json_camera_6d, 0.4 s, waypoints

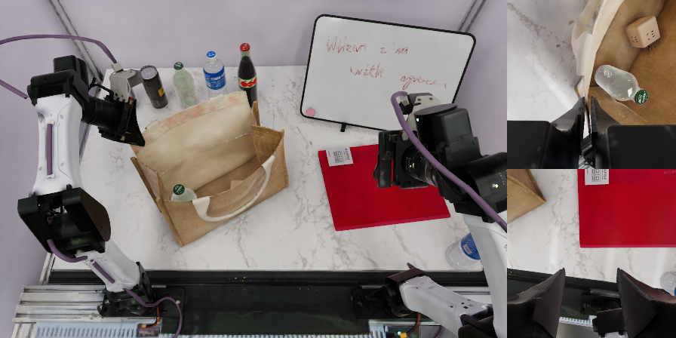R 268 2 729, -10 -20 97, 99 -7 9, 55. L -269 -70 885, 53 12 84, 80 24 -54, 7. Camera 970, -4 -48 -87
{"right": {"position": [0.268, 0.002, 0.729], "rotation": [-0.053, -0.977, -0.208, 0.993, -0.073, 0.089], "gripper": 0.055}, "left": {"position": [-0.269, -0.070, 0.885], "rotation": [0.268, -0.963, -0.035, 0.803, 0.243, -0.545], "gripper": 0.007}}

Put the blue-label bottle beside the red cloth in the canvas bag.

{"right": {"position": [0.373, 0.052, 0.734], "rotation": [0.263, -0.885, -0.385, 0.925, 0.345, -0.160], "gripper": 0.054}, "left": {"position": [-0.269, -0.070, 0.885], "rotation": [0.268, -0.963, -0.035, 0.802, 0.243, -0.545], "gripper": 0.000}}
